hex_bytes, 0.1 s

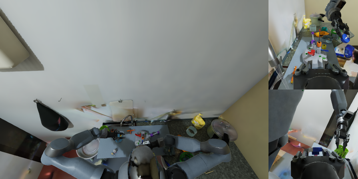R 39 1074 276, -94 31 -15, -25 -34 91, 42. L -110 1092 396, 86 50 9, 10 1 -99, 34. Camera 1313, 0 72 70, 100 1 0

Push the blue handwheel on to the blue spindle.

7707AB80D8847A26E1BA3800800800800800800AC9
